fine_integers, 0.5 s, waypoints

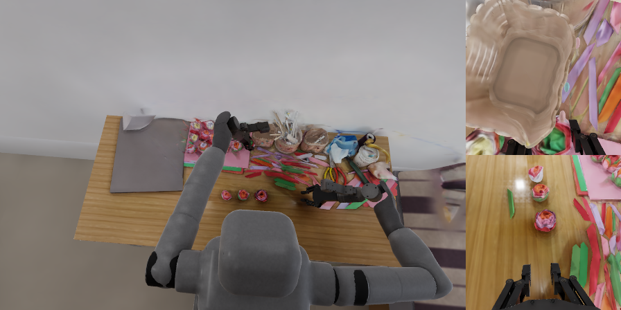R 316 -214 149, 2 83 -56, 100 -1 2, 24. L 580 9 37, 13 -42 -90, -96 -29 -1, 42. Camera 8 59 1328, 37 2 -93, 9 -100 1
31631,-21417,14858,-16343,-16341,-8937,2362,58035,856,3717,22706,-16882,5309,4236

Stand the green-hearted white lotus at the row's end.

33118,-26573,16275,-15618,-15052,-9999,2398,57827,1037,5230,22690,-16824,5215,4098
